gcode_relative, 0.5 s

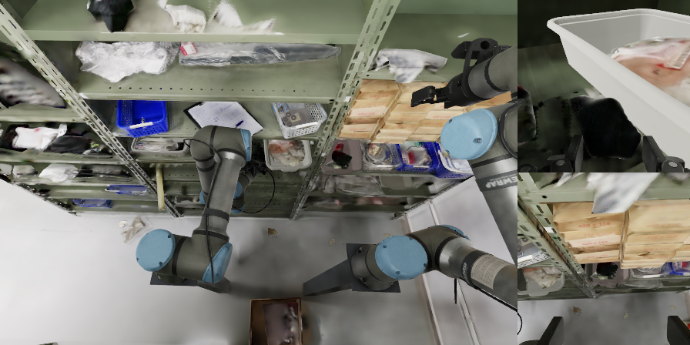R 374 -410 918, 48 1 -88, -2 -100 -2, 88. L 582 57 266, 81 -43 -39, -46 -89 0, 54. Camera -138 45 1442, 48 2 -88, 3 -100 -1

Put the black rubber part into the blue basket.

T2 G91 G1 X4.2 Y-2.3 Z-0.8 A0.0 B0.0 C0.0 S54.1
